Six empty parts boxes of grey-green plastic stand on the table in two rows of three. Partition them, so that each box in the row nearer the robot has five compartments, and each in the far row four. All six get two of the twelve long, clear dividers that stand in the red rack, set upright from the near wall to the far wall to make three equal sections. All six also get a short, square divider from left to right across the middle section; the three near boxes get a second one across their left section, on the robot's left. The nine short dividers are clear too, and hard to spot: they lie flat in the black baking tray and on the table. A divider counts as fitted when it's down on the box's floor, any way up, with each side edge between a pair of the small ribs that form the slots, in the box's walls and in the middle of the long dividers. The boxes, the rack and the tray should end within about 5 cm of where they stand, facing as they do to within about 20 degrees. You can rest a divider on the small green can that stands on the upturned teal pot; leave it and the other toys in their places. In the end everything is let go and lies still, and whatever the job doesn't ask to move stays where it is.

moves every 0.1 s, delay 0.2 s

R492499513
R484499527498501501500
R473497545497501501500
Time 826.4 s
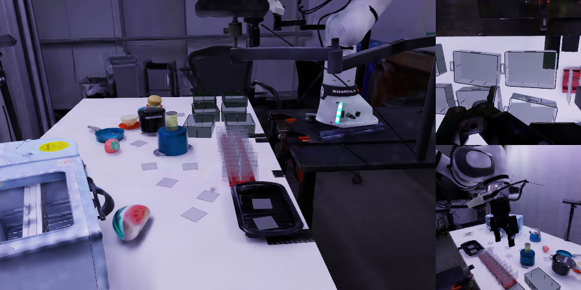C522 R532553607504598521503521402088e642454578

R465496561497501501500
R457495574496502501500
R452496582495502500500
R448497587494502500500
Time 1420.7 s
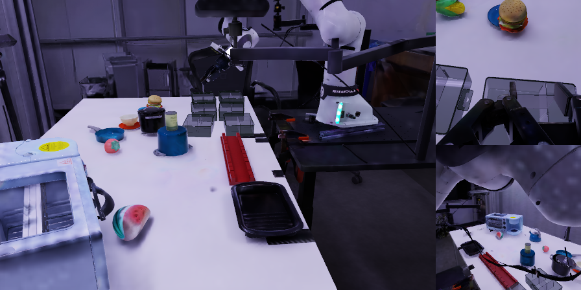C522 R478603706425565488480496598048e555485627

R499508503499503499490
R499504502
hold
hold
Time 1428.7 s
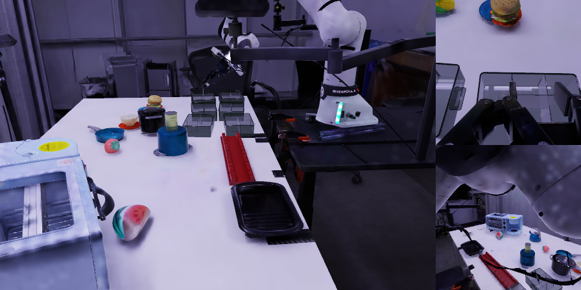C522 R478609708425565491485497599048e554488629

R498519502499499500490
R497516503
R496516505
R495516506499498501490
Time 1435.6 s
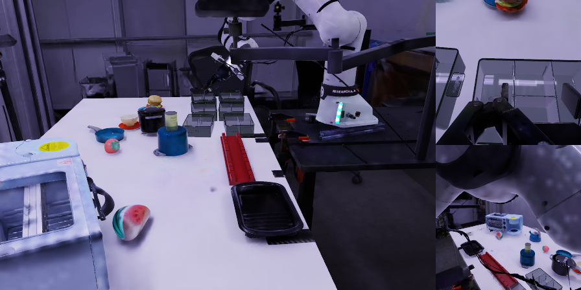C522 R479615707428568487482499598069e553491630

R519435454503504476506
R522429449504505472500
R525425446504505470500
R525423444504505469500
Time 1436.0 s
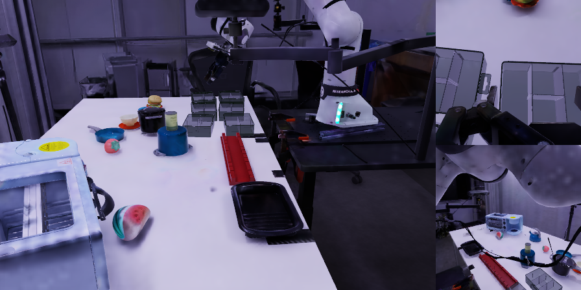C522 R483601698445583490481499598088e555477617

R525426446504506471500
R525431449504506473500
R523438452502506478500
R522443456501505481500
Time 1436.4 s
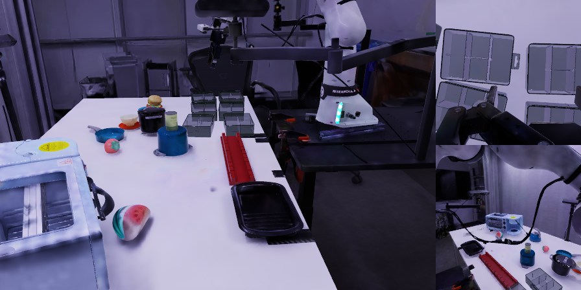C522 R489579684476597497482499598088e563462599

R519450462500505485500
R516454466499504488500
R510467476499503494500
R504478485499503497500
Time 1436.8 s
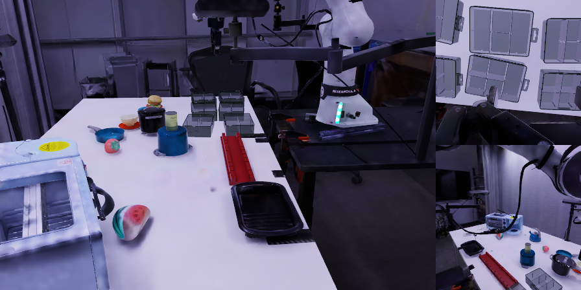C522 R495564673498600500484500599088e574454593

R501487492
R500492495
R499493495
R498493495
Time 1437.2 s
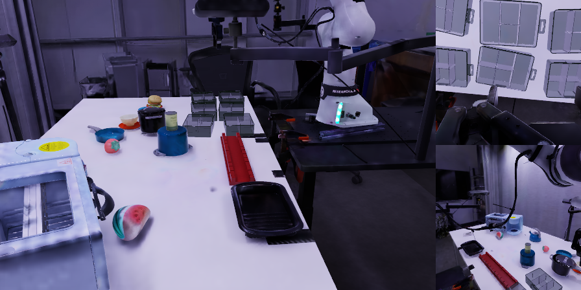C522 R497558669502600500485501599088e579452592

R497493496
R497494497
R498495499
R499496501
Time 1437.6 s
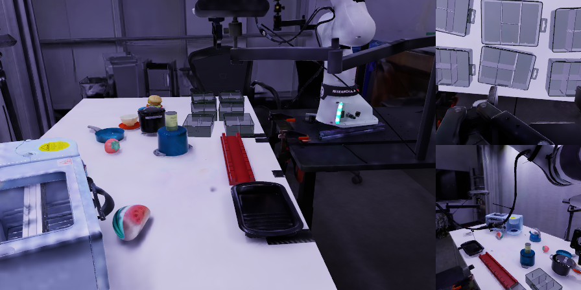C522 R497558668503600499487501599088e580452592

R500498501
hold
hold
hold
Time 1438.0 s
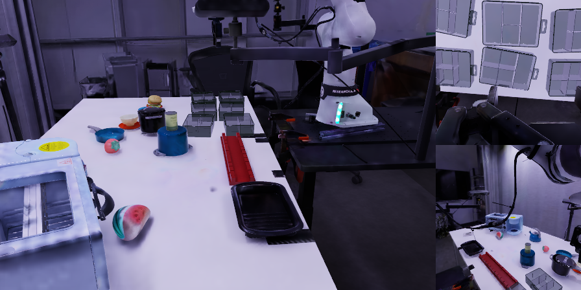C522 R497556668502600499487501599088e581451592

hold
hold
hold
hold
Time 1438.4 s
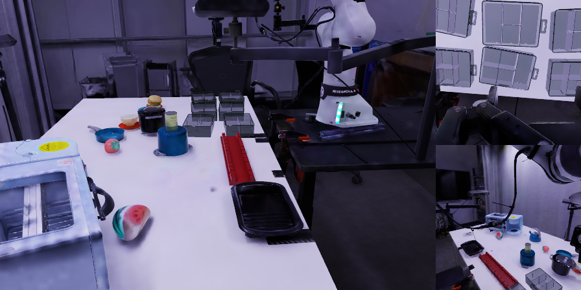C522 R497556668502600499487501599088e581451592

hold
hold
hold
hold
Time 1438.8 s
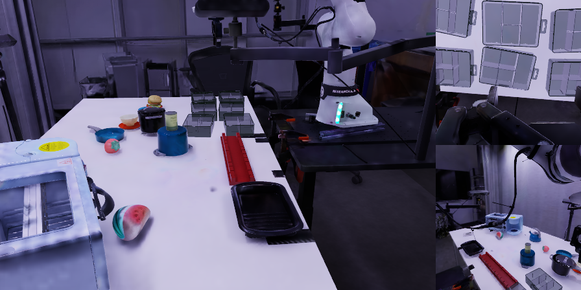C522 R497556668502600499487501599088e581451592

hold
hold
hold
hold
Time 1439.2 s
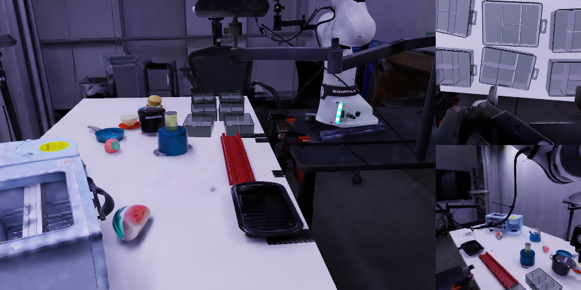C522 R497556668502600499487501599088e581451592

done
